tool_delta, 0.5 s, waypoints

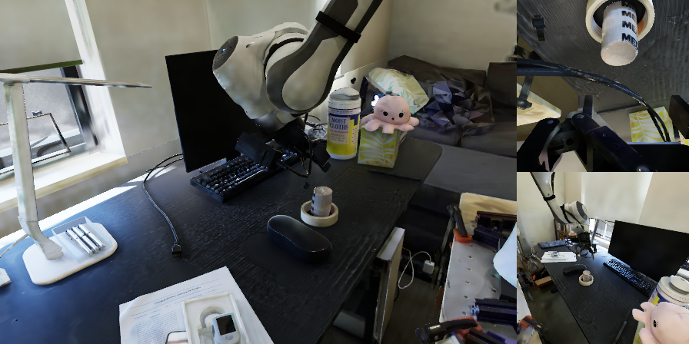R 117 325 716, 52 79 33, -53 0 85, 72. Camera 483, -2 43 90, 100 5 0

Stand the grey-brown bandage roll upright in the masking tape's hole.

R499499500500501499499
